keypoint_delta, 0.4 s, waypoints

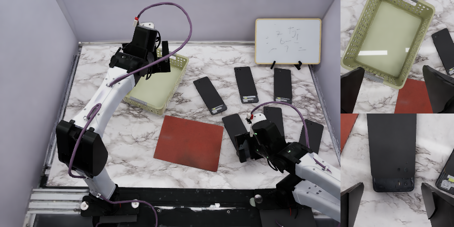R 279 896 346, -18 79 59, 95 -1 30, 92. L -87 691 581, 6 65 76, 100 -9 -1, 92. Camera 940, -2 87 49, 100 2 0

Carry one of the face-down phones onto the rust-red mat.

R500524503498498499498499501 L500500500
